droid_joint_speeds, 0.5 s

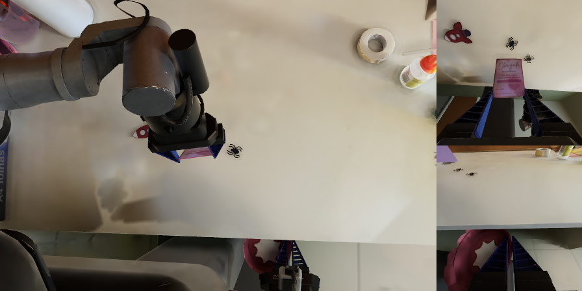R joints 47 -28 39 -80 -42 -47 -114, 25 -242 -48, 85 1 -53, 1 -100 0, 11. L joints -77 18 -73 -83 91 86 2, 209 -57 115, -34 -4 -94, 13 -99 -1, 70. Camera 176 -210 842, 7 15 -99, 1 -99 -15

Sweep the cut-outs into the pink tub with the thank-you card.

[0.00, 0.00, 0.00, 0.00, 0.00, 0.00, 0.00, 1.00, -0.05, 0.01, -0.05, 0.01, 0.05, -0.04, 0.03, 0.71]
